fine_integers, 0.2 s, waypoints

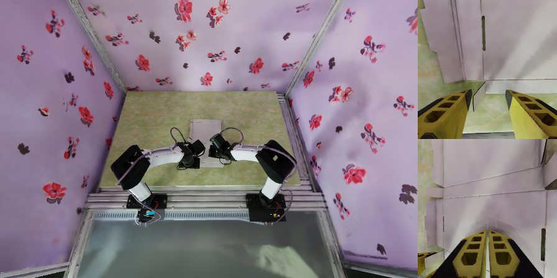R 279 -34 15, 40 36 -84, 1 -92 -39, 0. L 198 91 16, 16 -3 -99, -5 -100 2, 55. Camera -165 -5 951, 50 -1 -87, 0 -100 1
27933,-3369,1536,-26834,1026,-5603,0,19839,9068,1637,31032,-715,2450,5515

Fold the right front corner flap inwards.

28109,-4231,1009,-27191,1299,-5728,0,19710,9743,1529,31412,-512,2519,5564
